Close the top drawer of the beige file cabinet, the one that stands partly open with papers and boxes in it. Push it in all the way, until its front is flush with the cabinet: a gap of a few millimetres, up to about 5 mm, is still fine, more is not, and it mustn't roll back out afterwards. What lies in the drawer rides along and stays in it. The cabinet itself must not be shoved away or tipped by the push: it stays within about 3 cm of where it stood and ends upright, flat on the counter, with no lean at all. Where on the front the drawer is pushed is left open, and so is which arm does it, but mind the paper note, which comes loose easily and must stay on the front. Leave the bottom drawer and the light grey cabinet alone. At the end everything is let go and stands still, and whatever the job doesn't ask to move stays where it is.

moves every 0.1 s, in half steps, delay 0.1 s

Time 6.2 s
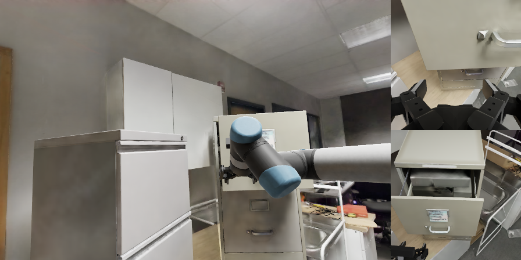C494 R538530425510558581599500487085

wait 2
R502502508499500498460
R503500518499500498460
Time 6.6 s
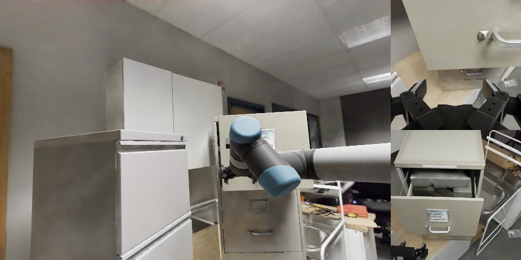C494 R538530425510558581599500487085

R503500526500500500460
R504500532
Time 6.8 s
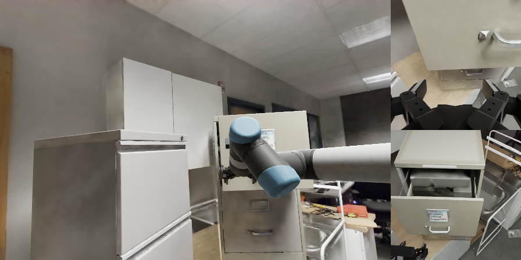C494 R538530426510558581599500487079

R503500536500500500460
R504500538500500500460
